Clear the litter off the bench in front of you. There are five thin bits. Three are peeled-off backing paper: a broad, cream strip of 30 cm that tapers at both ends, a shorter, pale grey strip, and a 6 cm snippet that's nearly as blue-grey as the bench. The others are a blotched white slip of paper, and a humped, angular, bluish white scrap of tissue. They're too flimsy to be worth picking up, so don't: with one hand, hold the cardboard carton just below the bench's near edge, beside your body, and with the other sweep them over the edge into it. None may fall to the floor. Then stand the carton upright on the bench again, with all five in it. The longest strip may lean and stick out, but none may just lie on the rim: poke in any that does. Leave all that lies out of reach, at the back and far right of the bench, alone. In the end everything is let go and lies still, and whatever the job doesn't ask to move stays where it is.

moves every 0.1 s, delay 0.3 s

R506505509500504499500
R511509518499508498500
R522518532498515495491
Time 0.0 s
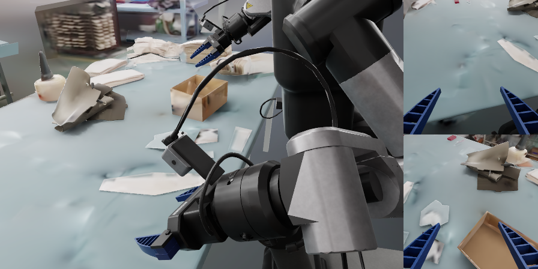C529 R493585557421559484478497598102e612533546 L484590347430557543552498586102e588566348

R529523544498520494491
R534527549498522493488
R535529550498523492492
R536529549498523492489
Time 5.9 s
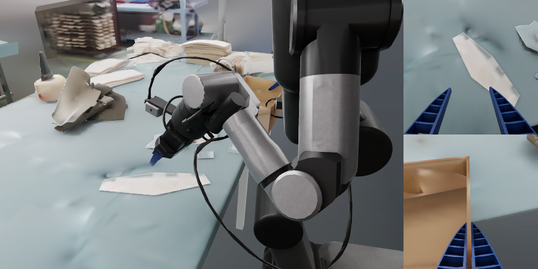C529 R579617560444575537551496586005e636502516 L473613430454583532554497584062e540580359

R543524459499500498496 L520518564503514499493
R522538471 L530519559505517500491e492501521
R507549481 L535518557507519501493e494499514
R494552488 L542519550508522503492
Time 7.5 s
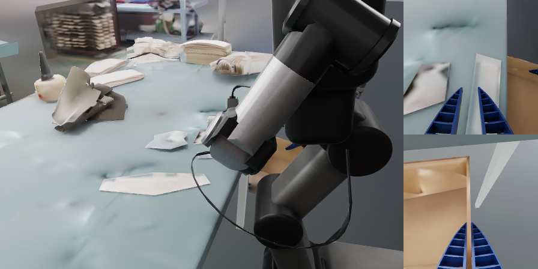C529 R589672533446576536550495586005e630550505 L530642511513553584599495488025e519578390

R497500499 L501513500
L501507501
L500505499
L500504497
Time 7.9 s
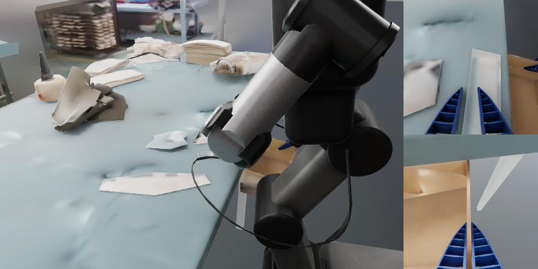C529 R584672533445576536550495586005e630550503 L531647512513552585599497486025e518577395

L500504497
L500504497
L500505497
L500504497
L500504497
L500504497
L500504497
L500504497
L500504497
L500504497
L506502497498502500500
L512500498498503500500
L524500498499505500500
L533501499500506500500
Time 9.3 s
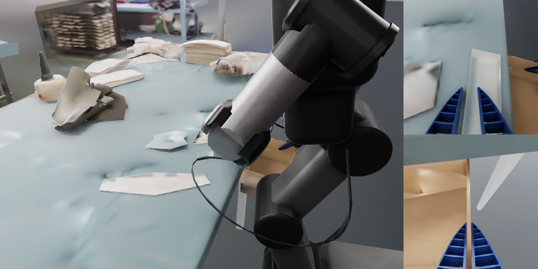C529 R584672533446576536550496586005e630550503 L531647512514552584599497485024e519577396

L539501499500508500500
L539501497499509500500
L537500493498510500500
L536500490498511500500
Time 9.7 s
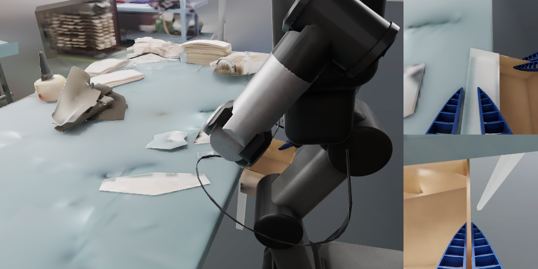C529 R584672533446576536550496586005e630550503 L543647512521553582597497478024e519577397

L533496489498511501500
L530492489498511501500
L512482494500505500500
L495475498501499500500
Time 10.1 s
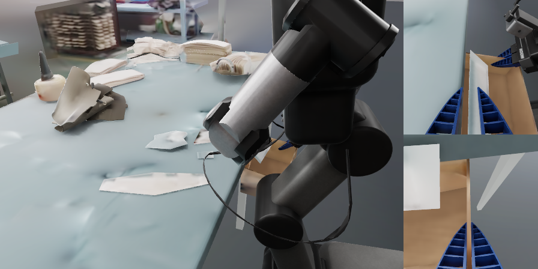C529 R584672533446576536550496586005e630550503 L557647508532556577593497464024e518576398

L472482504502492499500e503506481
L457492508503488499500e506506484
L443500508502484498509
L437500510503484498509
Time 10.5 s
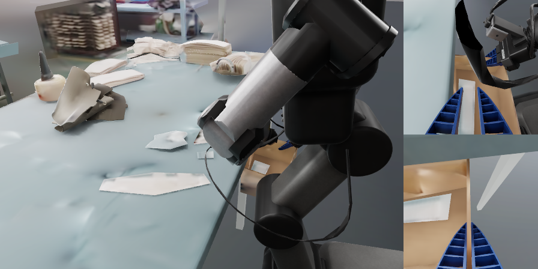C529 R584672533446576536550496586005e630550503 L556640506533556576593497462024e516575395

L434501510503483499510
L433501510502483500505e506503500
L437500510503483499507
L441499511503484498505
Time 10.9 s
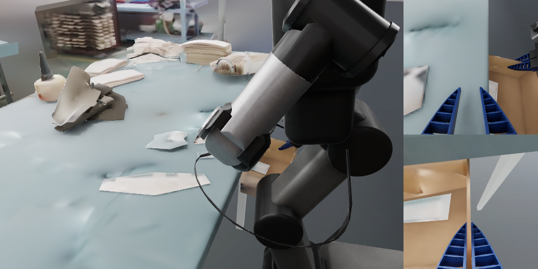C529 R584672533446576536550496586005e630550503 L532642509515553583599496484035e517577392

L451499509503487498505
L459497509503489499500
L472497507502493500500
L481496506502495500500
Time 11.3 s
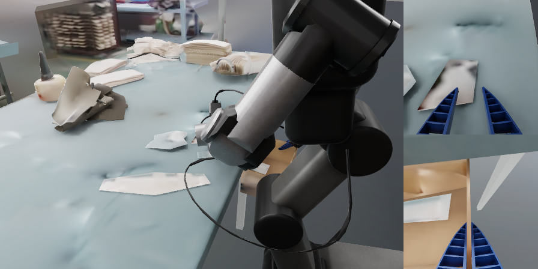C529 R584672533446576536550496586005e630550503 L508643512497551586600495506042e518577393

L490496504
L497495504
L500496503
L500496503
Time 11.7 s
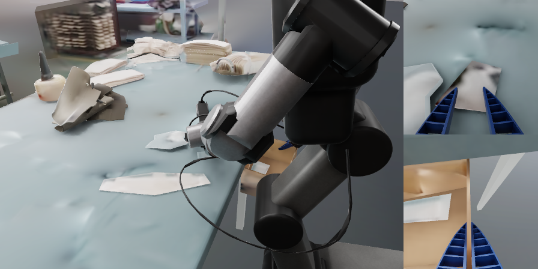C529 R584672533446576536550496586005e630550503 L499644513491551586599494514043e518576396

L500496503
L500496503
L500497502
L500498502
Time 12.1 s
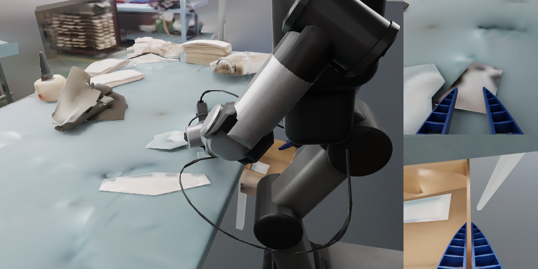C529 R584672533446576536550496586005e630550503 L499644513491550586599494514043e518576396

hold
hold
hold
hold
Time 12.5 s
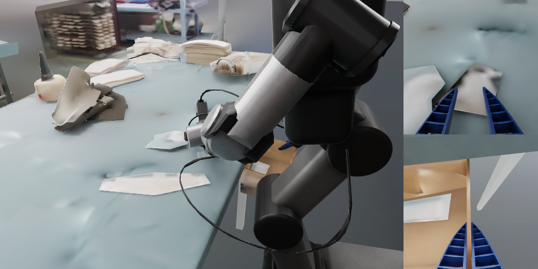C529 R584672533446576536550496586005e630550503 L499643514491550586599494514043e519577397

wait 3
L500504500499500502500
L499508500499500503500
L499511500499500503500
L499511499499500504500
L507506499500503503500
L514505496499504500500
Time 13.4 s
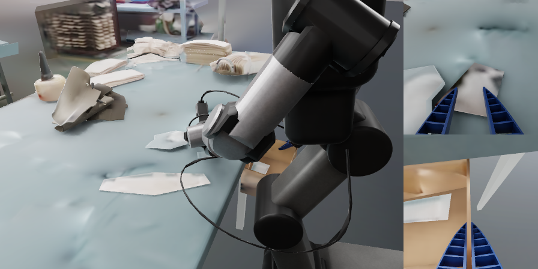C529 R584672533446576536550496586005e630550503 L498645514489550586599497514043e519577398

L525505492497507500500
L533505491497510500500
L538505490498511500500
L537505489497511501500
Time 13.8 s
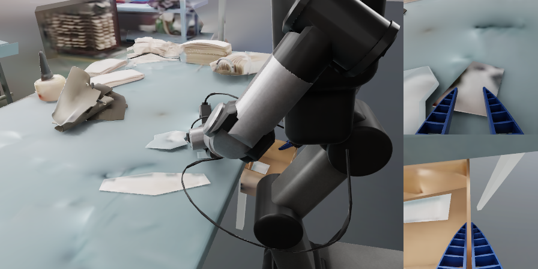C529 R584672533446576536550496586005e630550503 L503645514493550586600500509043e519577398

L538505490497511501500
L537505490497511500500
L537505489497511500500
L537505489497511501500
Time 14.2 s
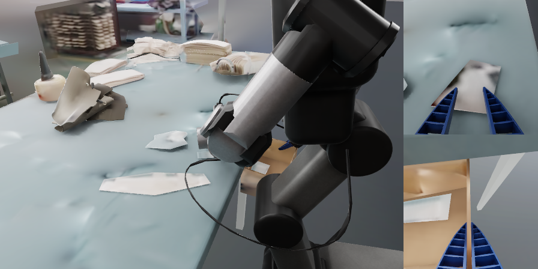C529 R584672533446576536550496586005e630550503 L519646511506551586600500493043e517576395

L537504489497511501500
L537504488497511500500
L535505487498510500500
L534505487498509501500
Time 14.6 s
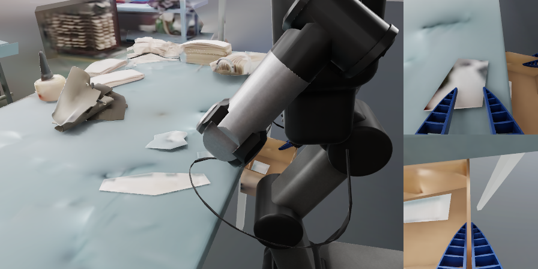C529 R584672533446576536550496586005e630550503 L534646509519553583598500478044e515575394

L534504486497508501500e508506493
L535504485497508500500
L531499485498506499500
L527495485499506500500
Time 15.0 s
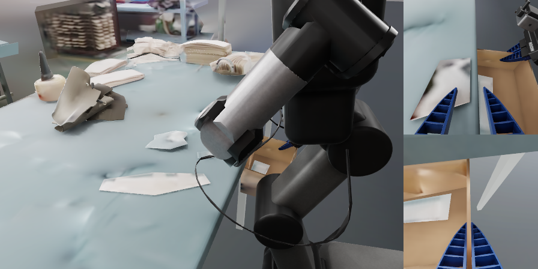C529 R584672533446576536550496586005e630550503 L548646505529555579594501465044e515575393

L511483490
L496474494499500501500
L471482491497502503500e479486490
L454493486495505504500
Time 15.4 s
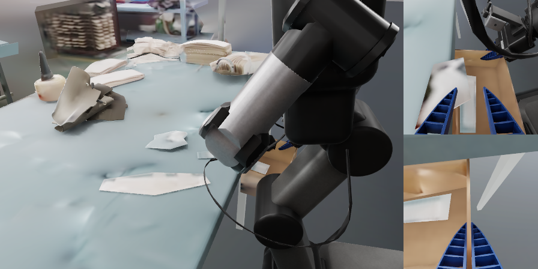C529 R584672533446576536550496586005e630550503 L558643500535556575591499458044e515575390

L435502482492506507500
L433504480491508507500
L429506479491508508500
L424506477490508507500
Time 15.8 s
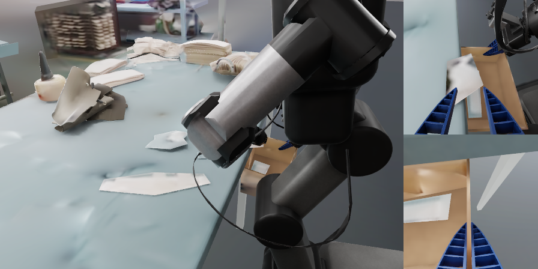C529 R584672533446576536550496586005e630550503 L543638495538562569588499453044e505567388

L422503478490507506500
L429500482492505505500
L445501486494505504500e501499508
L456501489495504503500e502500512
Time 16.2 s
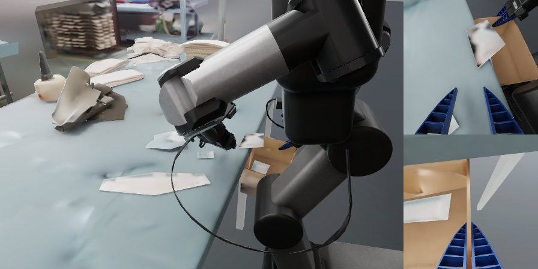C529 R584672533446576536550496586005e630550503 L516641485539574555581501441044e495555392

L472501493497502502500
L481500495498501502500
L492499498
L497499500
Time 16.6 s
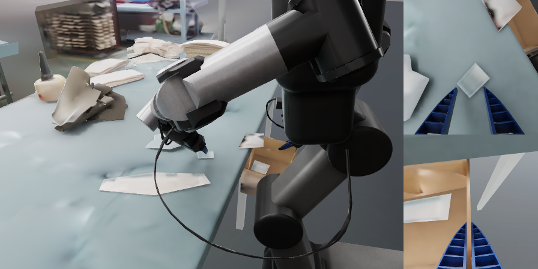C529 R584672533446576536550496586005e630550503 L497641480538580546577500437044e495553395

hold
hold
hold
L501505501500501500492
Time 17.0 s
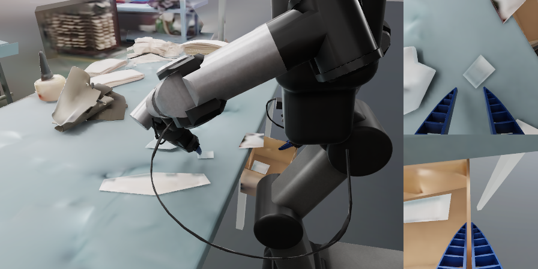C529 R584672533446576536550496586005e630550503 L494641479537581546577500436044e495553397

L501512501500501500492
L502515500500500499492
L502515500
L507509503
L514503506501499498500
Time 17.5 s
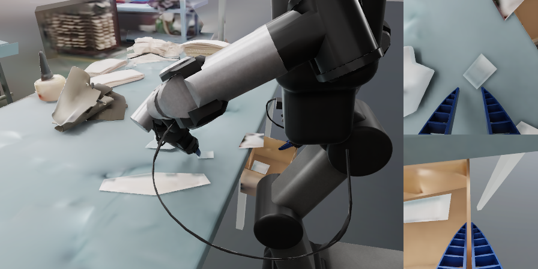C529 R584672533446576536550496586005e630550503 L494645480538581545576501435035e496555399

L525501510503498497500
L533502513504498497500
L538502514505498497500
L540502515505498496500
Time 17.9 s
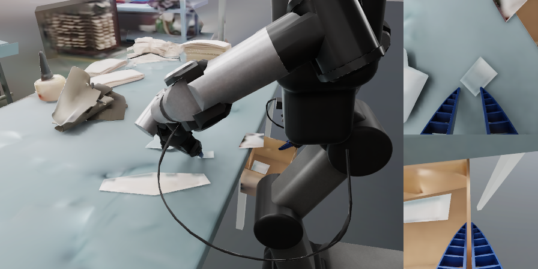C529 R584672533446576536550496586005e630550503 L500647483538579548578500437034e498557400

L541502515505498496500
L542502517505498496500
L543501517505498496500
L542501517505498496500
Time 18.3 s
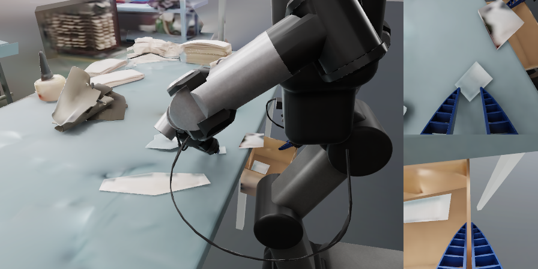C529 R584672533446576536550496586005e630550503 L515647490540573555580501441033e501561397

L542501516505498496500e518518500
L542501515505497495500e520519500
L540500515506495495500
L538501513505495496500
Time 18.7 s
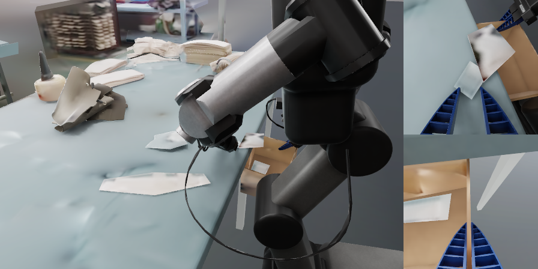C529 R584672533446576536550496586005e630550503 L531647498542567562582501443033e506566398

L538501509505494497500
L537500507505492497500
L538500498503495498500
L537497493502497499500e537527475
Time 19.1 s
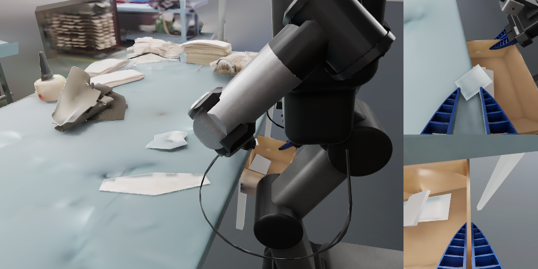C529 R584672533446576536550496586005e630550503 L546647504539559571588500452033e513573397

L522486493501496499500e533523471
L509476495500496498500
L485476498501494499500
L467481498501491499500
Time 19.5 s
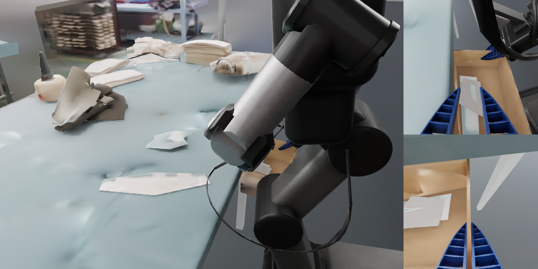C529 R584672533446576536550496586005e630550503 L559645502535556575590500457033e521579391

L447491497500486499500
L437496498501484498500e502501484
L431500497501483498495
L429500497500481498495
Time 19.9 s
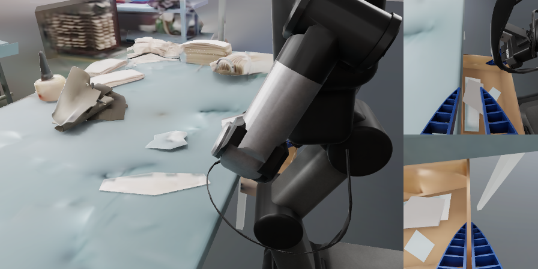C529 R584672533446576536550496586005e630550503 L548636502527555579595498469033e524581384

L429500497500481498495
L430500497501482498500
L430500497501482498500
L429499498500482498500
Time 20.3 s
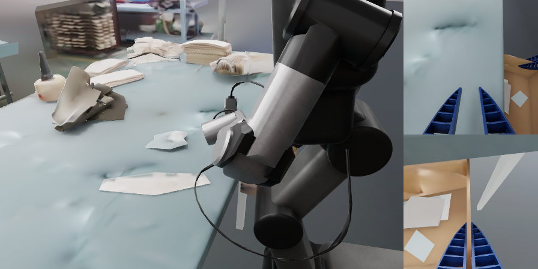C529 R584672533446576536550496586005e630550503 L519636502507554584600496494028e524580380

L430497499501482498500
L430497499501482498500
L432498499501483498494
L434497499501483499494
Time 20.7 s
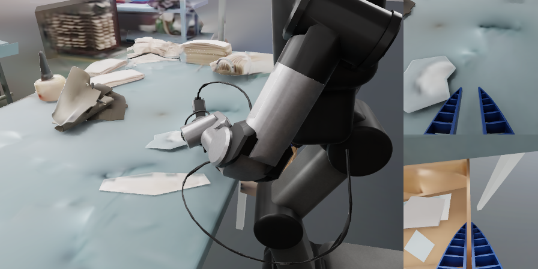C529 R584672533446576536550496586005e630550503 L491636501487553584598492520027e522580383

L449506499501487499500
L463514500501491499500
L481522499499496500500
L495524500
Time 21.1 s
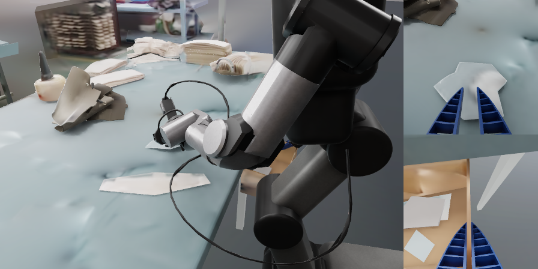C529 R584672533446576536550496586005e630550503 L465636500470552580590489542022e518577391

L501520500
L500514499
L501507500
L502506498
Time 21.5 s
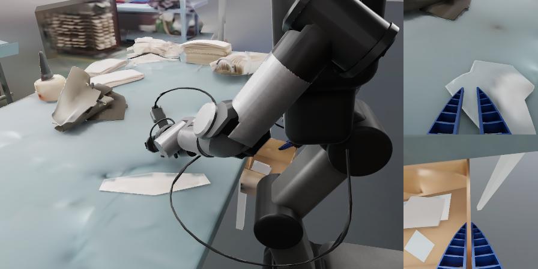C529 R584672533446576536550496586005e630550503 L460645500467552578588488546022e514573397

L503506497
L502506497
L502506496
L502505496
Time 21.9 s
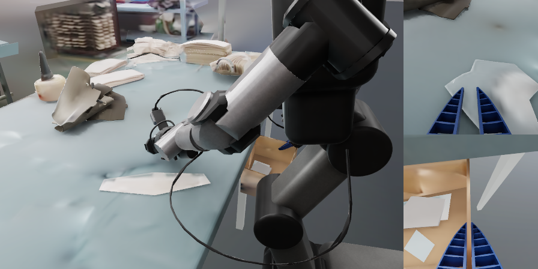C529 R584672533446576536550496586005e630550503 L460645501466551579589489545021e511571399

L502505496
L502506496
L502505496
L502505496
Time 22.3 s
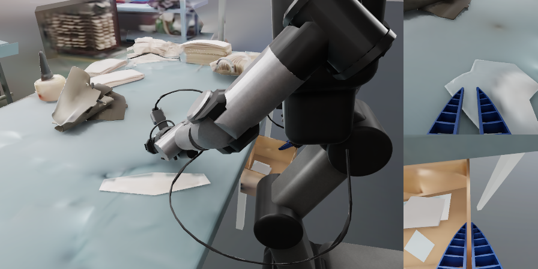C529 R584672533446576536550496586005e630550503 L460645501466552579589489545021e511571399

L502505497
L501505497
L501505497
L501504497
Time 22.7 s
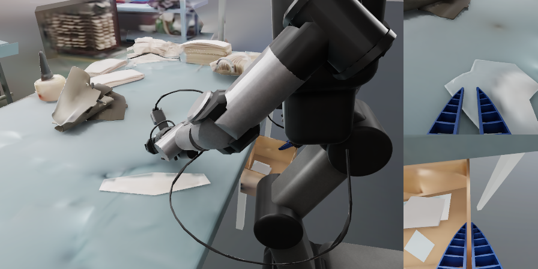C529 R584672533446576536550496586005e630550503 L460645501466552579589489545021e511571399

L501504497
L501504497
L501504497
L501504497
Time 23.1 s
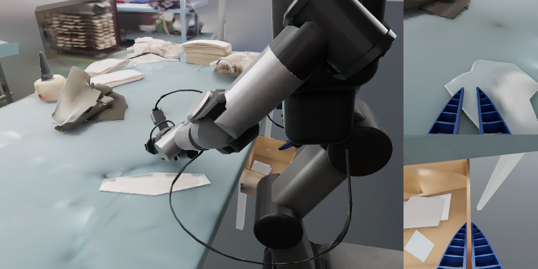C529 R584672533446576536550496586005e630550503 L460645501467552579589489545021e511571399

L501504497
L508503498499502499500
L515502499499504499500
L526503501500506500500
L533503503500508500500
L536503504500509499500
L536503504500510500500
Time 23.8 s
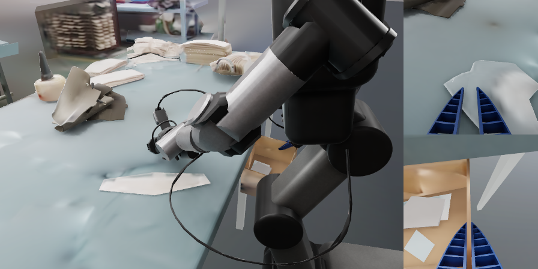C529 R584672533446576536550496586005e630550503 L465645501470552580591489540021e512572397

L536503504500510500500
L536503504499510500500
L537503503499510500500e502503495
L537503503500509500500
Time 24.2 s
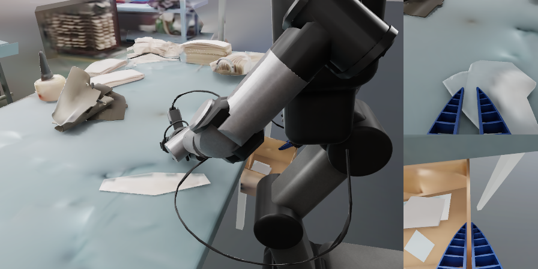C529 R584672533446576536550496586005e630550503 L479645504481551584595488528021e512573394

L537503502500508500500
L538503502500509500500
L537503501500509499500e500500498
L536503500499509500500
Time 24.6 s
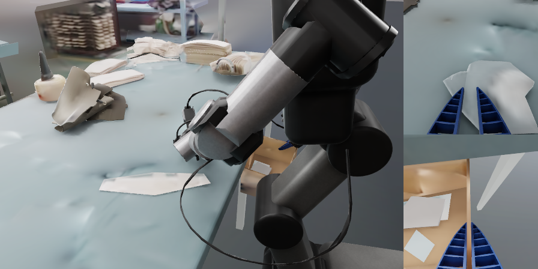C529 R584672533446576536550496586005e630550503 L493645506492550586598489516021e513573392

L536503500499508500500
L537503500500507500500
L539503500500508499500e506504499
L539504500499508499500e504503500
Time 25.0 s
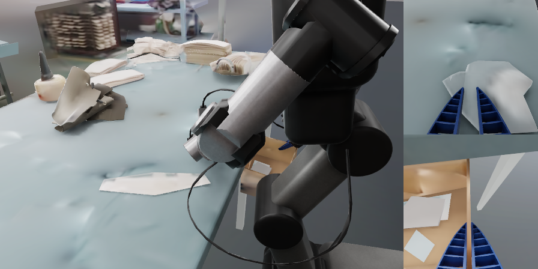C529 R584672533446576536550496586005e630550503 L507645507502550587599490504021e514575391

L538504500499508500500
L539504499499508500500
L538504498499508500500
L537504497499508500500
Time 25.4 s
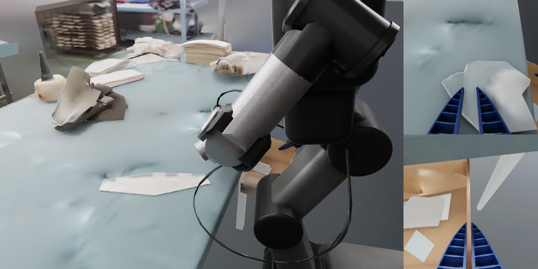C529 R584672533446576536550496586005e630550503 L521645508510549586599489495021e517577391

L536504495499509500500
L536504494498509500500
L532504493498510500500
L532504492498509500500
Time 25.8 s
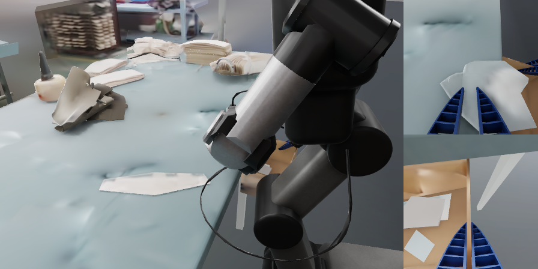C529 R584672533446576536550496586005e630550503 L535645508519549585598489484021e519578391

L528504490497510502500e503502499
L530504489497510500500
L527502489497509500500
L527501489497510502500
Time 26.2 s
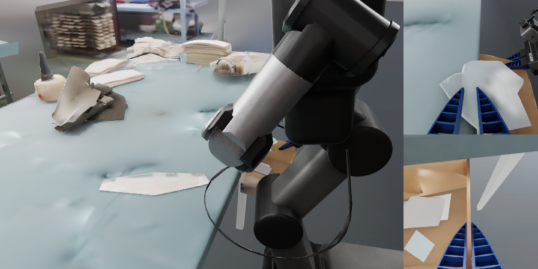C529 R584672533446576536550496586005e630550503 L548645506530551581595490471021e519577392

L520491491497507501500
L511479496499504501500
L492474494500500501500
L478476487499498501500
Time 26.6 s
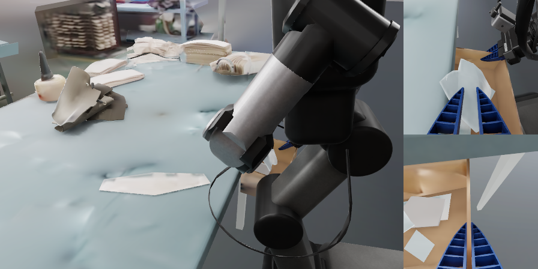C529 R584672533446576536550496586005e630550503 L559646500539556573591488460021e519578390

L459487477498496502509
L448495471498496503509e481486468
L440500465497496504513e481483467
L440498466497496504508
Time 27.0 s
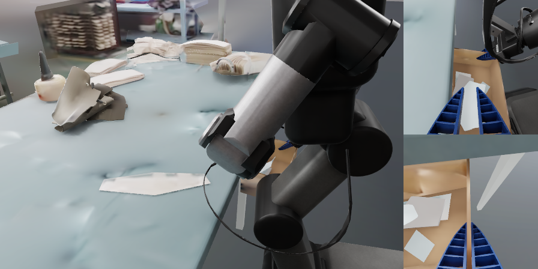C529 R584672533446576536550496586005e630550503 L552638494538558572591488461024e515575382

L439498465496495504512
L440498465496495504508
L440499465496496504512
L439499465496496504508e495485477
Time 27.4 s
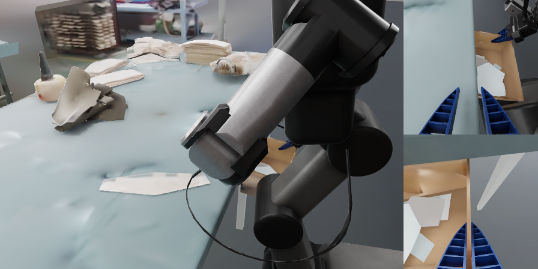C529 R584672533446576536550496586005e630550503 L528639479531564570594490467040e508568370

L438499465496495504512e500489479
L439499465497494503508
L439499464496495503512
L439499464496495504508
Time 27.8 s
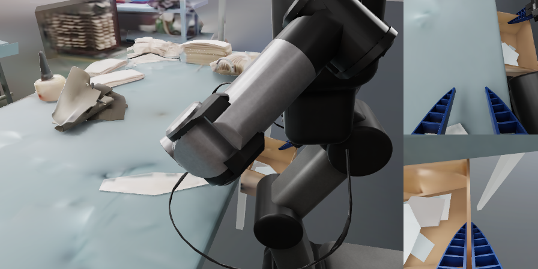C529 R584672533446576536550496586005e630550503 L505640463525570567596493472054e504561361

L438498465496495504512
L439499464496495504508
L439498466497495504511e497498503
L442498467497495504508e495499508
